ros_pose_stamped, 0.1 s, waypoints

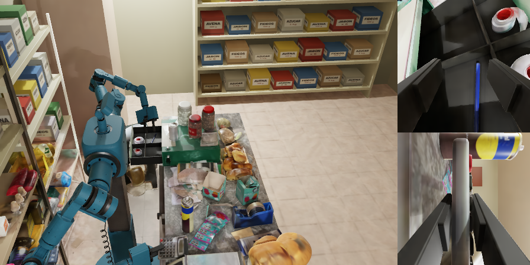R 267 -434 59, 91 41 0, 0 0 100, 17. L 204 469 118, 16 -71 -68, -90 17 -39, 50. Camera 341 -1552 1530, 8 81 -58, 100 -9 0
right_pose: {position: {x: 0.2673, y: -0.4340, z: 0.0588}, orientation: {x: 0.382, y: 0.594, z: 0.594, w: 0.385}}
right_gripper: {position: 0.0170}
left_pose: {position: {x: 0.2042, y: 0.4690, z: 0.1176}, orientation: {x: 0.528, y: -0.750, z: 0.369, w: 0.152}}
left_gripper: {position: 0.0502}

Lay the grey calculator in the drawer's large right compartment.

right_pose: {position: {x: 0.3388, y: -0.4257, z: 0.1760}, orientation: {x: 0.321, y: 0.541, z: 0.708, w: 0.320}}
right_gripper: {position: 0.0000}
left_pose: {position: {x: 0.2041, y: 0.4695, z: 0.1175}, orientation: {x: 0.529, y: -0.750, z: 0.368, w: 0.150}}
left_gripper: {position: 0.0499}
